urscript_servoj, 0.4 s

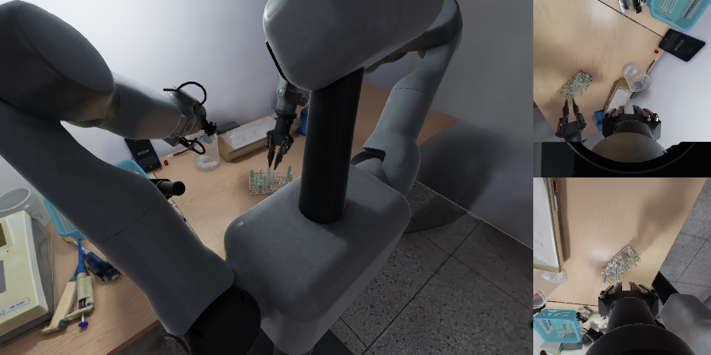R joints 102 43 -144 109 -117 2 64, 347 -225 128, -10 39 -91, -98 -17 3, 22. L joints 89 81 -64 -109 61 -1 -6, 517 -113 250, 49 -59 -64, 87 35 35, 28. Camera -160 258 733, 54 -49 -69, -67 -74 0
servoj([1.7773, 0.7537, -2.5067, 1.9076, -2.0439, 0.0377, 1.1150]) # right
rq_move(193) # right
servoj([1.5579, 1.4182, -1.1178, -1.8954, 1.0591, -0.0221, -0.0995]) # left
rq_move(176) # left

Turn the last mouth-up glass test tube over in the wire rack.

servoj([1.7002, 0.9640, -2.3673, 1.9720, -1.8330, 0.3948, 0.8879]) # right
rq_move(192) # right
rq_move(174) # left
